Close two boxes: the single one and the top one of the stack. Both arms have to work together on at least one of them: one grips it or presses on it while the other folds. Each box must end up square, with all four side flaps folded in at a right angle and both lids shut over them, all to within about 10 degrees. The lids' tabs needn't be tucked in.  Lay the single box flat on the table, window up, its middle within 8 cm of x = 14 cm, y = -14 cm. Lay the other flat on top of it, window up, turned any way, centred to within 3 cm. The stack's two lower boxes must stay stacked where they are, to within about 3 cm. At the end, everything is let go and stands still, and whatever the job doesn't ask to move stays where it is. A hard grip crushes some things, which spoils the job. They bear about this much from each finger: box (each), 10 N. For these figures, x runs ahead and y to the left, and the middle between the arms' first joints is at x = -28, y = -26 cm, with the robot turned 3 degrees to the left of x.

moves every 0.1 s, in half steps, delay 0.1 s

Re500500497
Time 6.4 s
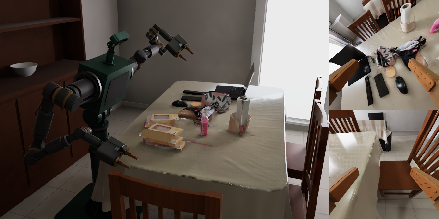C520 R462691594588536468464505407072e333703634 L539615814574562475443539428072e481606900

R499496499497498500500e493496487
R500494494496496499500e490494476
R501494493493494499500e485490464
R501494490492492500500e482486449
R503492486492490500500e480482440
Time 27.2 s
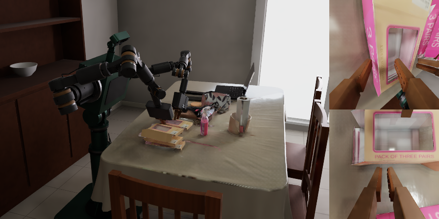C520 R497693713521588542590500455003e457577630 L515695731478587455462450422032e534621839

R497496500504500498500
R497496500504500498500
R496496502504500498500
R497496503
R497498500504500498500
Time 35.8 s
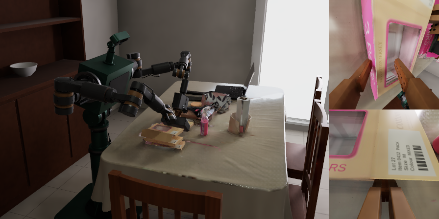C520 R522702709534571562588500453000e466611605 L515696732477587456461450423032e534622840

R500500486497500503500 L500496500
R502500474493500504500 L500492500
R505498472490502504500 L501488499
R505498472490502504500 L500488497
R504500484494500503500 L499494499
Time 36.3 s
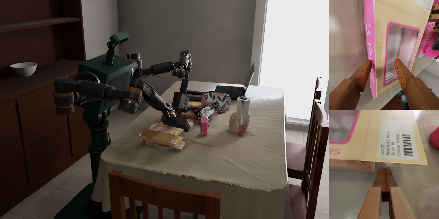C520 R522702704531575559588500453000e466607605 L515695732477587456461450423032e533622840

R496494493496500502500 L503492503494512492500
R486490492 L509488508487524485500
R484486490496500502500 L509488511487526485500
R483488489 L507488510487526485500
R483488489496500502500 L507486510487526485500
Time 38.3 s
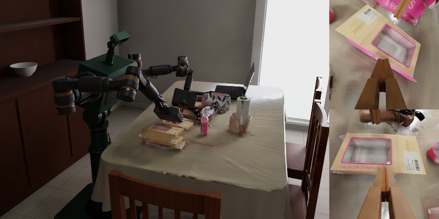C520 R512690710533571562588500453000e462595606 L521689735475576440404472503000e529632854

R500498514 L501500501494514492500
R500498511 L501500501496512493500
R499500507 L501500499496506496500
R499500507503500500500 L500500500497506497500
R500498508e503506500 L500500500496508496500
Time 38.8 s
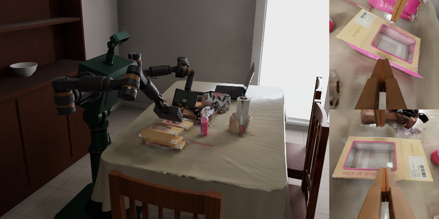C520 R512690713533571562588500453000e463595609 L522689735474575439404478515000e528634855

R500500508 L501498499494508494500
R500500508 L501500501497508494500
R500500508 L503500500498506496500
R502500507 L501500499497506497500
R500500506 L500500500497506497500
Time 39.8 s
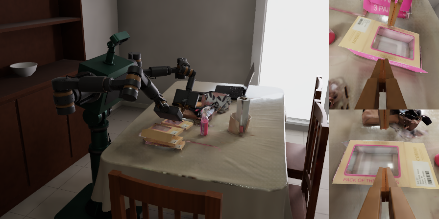C520 R512690716533570563589500454000e464596611 L522689735472573438405487528000e528636855

R497504500500496500500 L500500500497508494500
R497504500 L500498500496508496500
R499504499 L500498500496506496500
L501498499494510494500
L500498500494514492500
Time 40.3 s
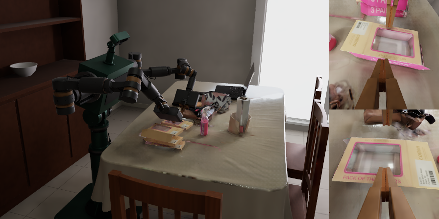C520 R512691716531571564590500456000e464598610 L523688735470572437407493536000e528637855

L501496499494512492500
L500494500493512493500
L500498500496508496500
hold
hold
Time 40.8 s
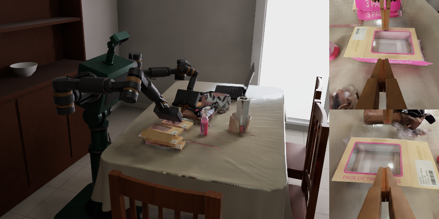C520 R512691716531571564590500456000e464598610 L523687735468571437411500545000e527639855

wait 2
L510506498504502498500
R501500501500504500500 L520514497506504497500
L523516494506504497500
R500502500500504500500 L521516495507504496500
L513510495
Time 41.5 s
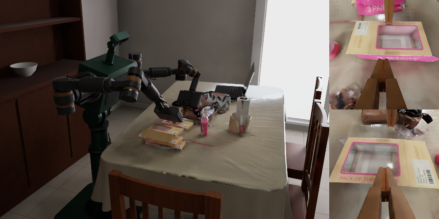C520 R512691716533570563589500454000e464597610 L526690734468573440412500547000e529638852

R500500500500504500500 L513510495504502498500
R503500500500506500500 L520514497506504497500
R501502501500508500500 L521516495507504496500
R501502501500508500500 L521516495507504496500
L514510497
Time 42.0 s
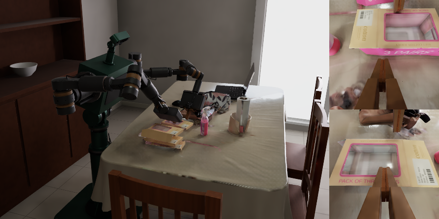C520 R513691716536570562587500450000e464595613 L531694733469578445413500550000e531637846

L513510493506502497500
R501502499 L517514491511502494500
R500502497 L520516488511500494500
R499502499 L518516487511500494500
R499504499 L518516490510500493500
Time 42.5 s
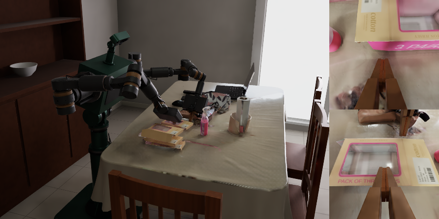C520 R512692716536570561586500449000e464595614 L536698731472583452414500551000e533636839

R500504497 L517512488508500494500
L507512484503500500500
R500500500 L498514476496500502500
L497512480494500503500
L491508483487500507500
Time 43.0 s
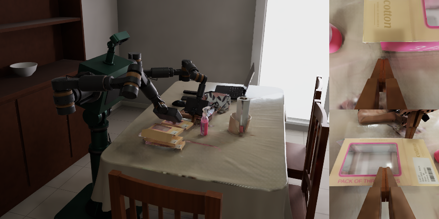C520 R512692716537570561586500449000e464595614 L539701727473585455414500551000e535636833

L485508480479500513500
L487508485485500510500
L483504492490500507500
L476500493487500507500
L474500495487500507500
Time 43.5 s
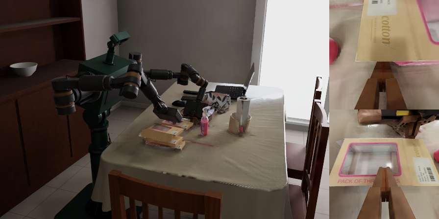C520 R512692716537570561586500449000e464594614 L535703723467576444414500551000e533643835

L476502496490500507500
L486502500
L492502506
L494500506
L499500504
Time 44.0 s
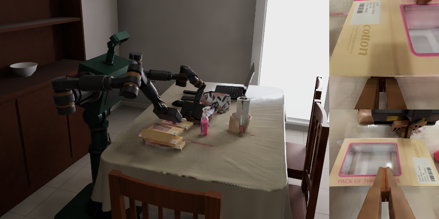C520 R512692716537570561586500449000e464594614 L530703722464571440414500552000e532646838

L510498510506500497500
L519496515511500494500
L523494517513500493500
L523492517511500491500
L522492515511500491500
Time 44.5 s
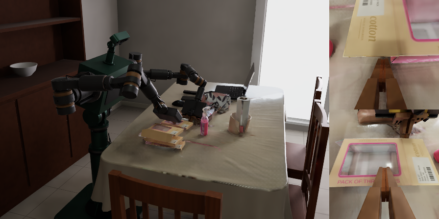C520 R512692716537570561586500449000e464594614 L534702726467576445414500551000e533642838

L519484512507500496500
L517478508
L517478505497500500500
L517478505
L510486504
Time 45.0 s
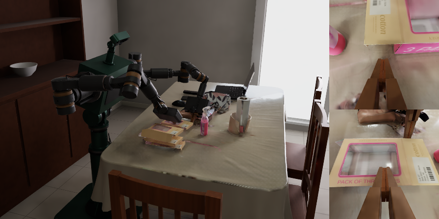C520 R512692716537570561586500449000e464594614 L538698728469579448414500552000e533639838

L503484494493498504500
L501478487487494507500
L503476486487494507500
L501478487489494506500
L501482487490494504500
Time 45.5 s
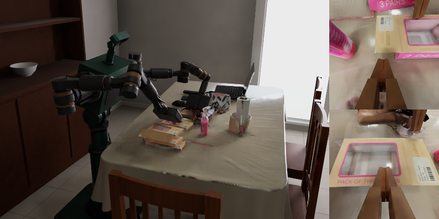C520 R512692716537570561586500449000e464594614 L539692726467573441413500549000e533639839

L495494485
L490502479500496500500
L488504478
L487504476500498500500
L490502482
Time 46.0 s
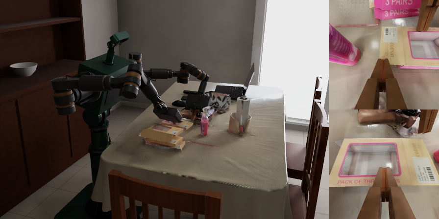C520 R512692716537570561586500449000e464594614 L538691721469571436410500544000e533640839

L493512490
L496524493
L496528493
L497516494
L492516500
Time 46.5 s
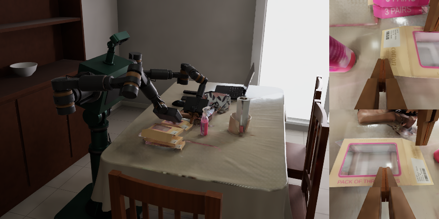C520 R512692716537570561586500449000e464594614 L536695719469571436410500544000e533642837

L487522505500502500500
L485524507501504501500
L487520505501504501500
L483514509500508500500
L479512513500510500500
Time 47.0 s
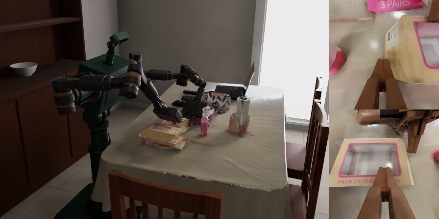C520 R512692716537570561586500449000e464594614 L533700719467571437412500547000e532645837

L478510512500508500500
L487506507
L497502506
L500500506
L507496513503500497500
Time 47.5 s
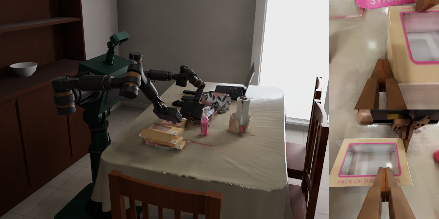C520 R512692716537570561586500449000e464594614 L529702721464571439414500551000e532646838

L516492518507500496500
L517492519510500496500
L519492518508500494500
L519490518508500494500
L520490519508500494500
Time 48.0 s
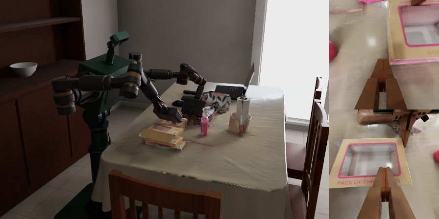C520 R512692716537570561586500449000e464594614 L533700726466576444414500552000e532642839

L513492512506500497500
L496496513
L486498517
L483498520
L482498522
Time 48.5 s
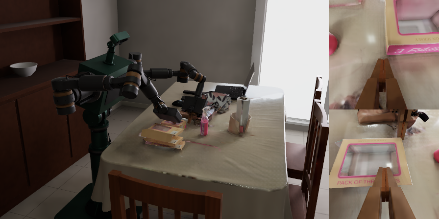C520 R512692716537570561586500449000e464594614 L533698731468579447414500552000e532640842

L482500522
L482500522
L482498522
L486498517
L485500513
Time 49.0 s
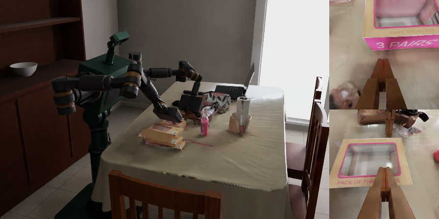C520 R512692716537570561586500449000e464594614 L528698737468579448414499552000e530640848

L479502513496500502500
L476502513
L476504516497500503500
L476502516
L478502515496500502500
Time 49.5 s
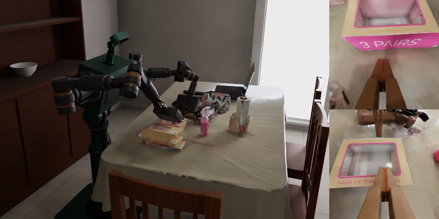C520 R512692716537570561586500449000e464594614 L522699740467577446414500552000e527641854

L476502513
L478504515497500503500
L478502515
L478502515497498503500
L478502515
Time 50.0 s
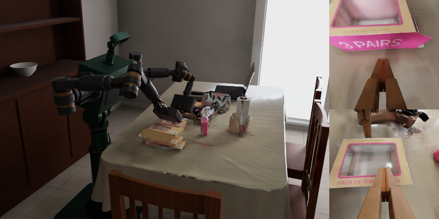C520 R512692716537570561586500449000e464594614 L516699744465575443414500552000e524643860

L476504516496500502500
L476502513
L476504513497500503500
L476502516
L478502515497500503500
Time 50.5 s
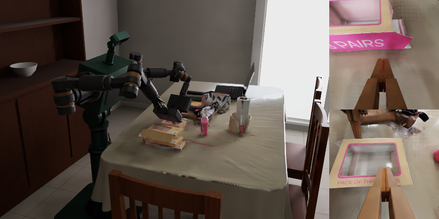C520 R512692716537570561586500449000e464594614 L509700748464572441414500552000e520645865

L476504508
L473504505
L472504503
L473504505
L482502505
